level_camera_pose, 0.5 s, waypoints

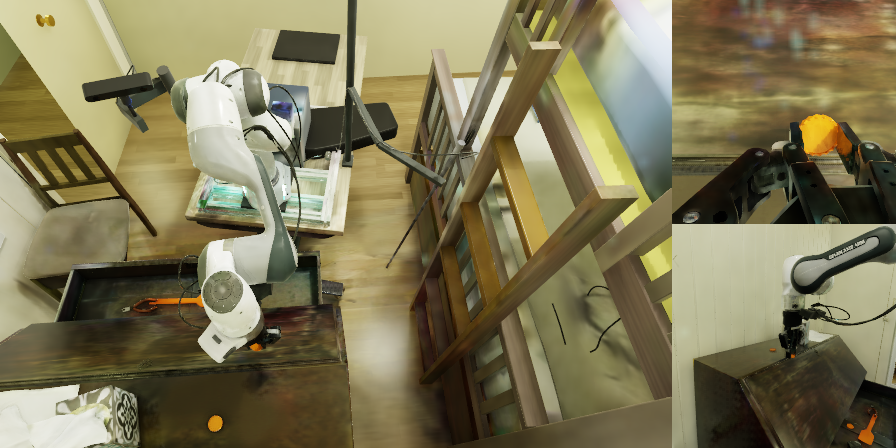R -191 983 269, 0 100 1, 100 0 8, 31. Camera 1408, 0 85 53, 100 0 0
R452746317500600501600500508031

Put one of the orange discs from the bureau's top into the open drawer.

R453776355500600500600500507000
